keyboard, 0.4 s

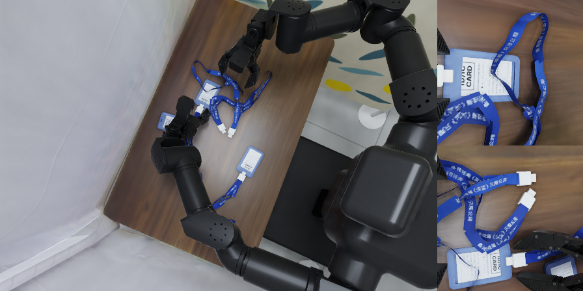R 54 990 337, -19 93 -32, -86 0 50, 86. L -78 1085 255, 25 80 55, 92 -1 -40, 47. Camera 1110, 0 99 10, 100 0 0

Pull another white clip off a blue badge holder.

L> f2 x47
